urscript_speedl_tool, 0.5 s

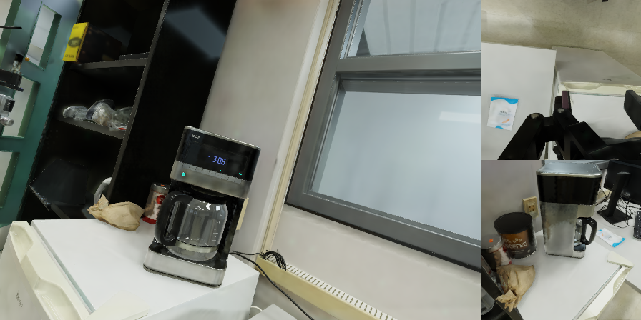R -243 -190 174, -7 100 6, -87 -9 49, 58. Camera 304, -1 -2 100, 96 -28 0

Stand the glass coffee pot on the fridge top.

speedl(in_tool([-0.100, -0.009, 0.059, -0.02, -0.16, -0.24]), a=5)
rq_move(161)
